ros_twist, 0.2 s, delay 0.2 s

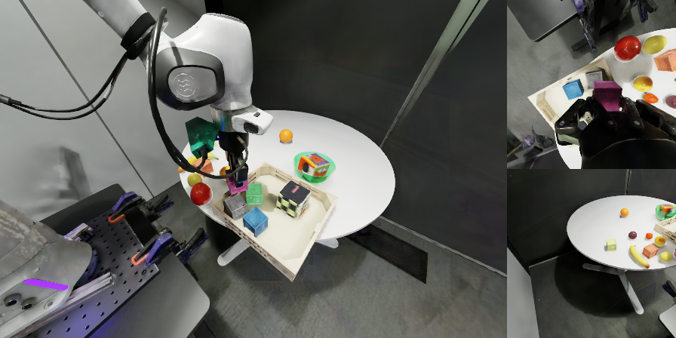R 429 -174 136, -5 2 -100, 47 88 0, 48. Camera 204 -440 468, 57 50 -65, 64 -76 -2

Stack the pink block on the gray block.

twist: {linear: {x: 0.002, y: 0.001, z: -0.028}, angular: {x: 0.02, y: -0.02, z: 0.01}}
gripper: {position: 0.008}
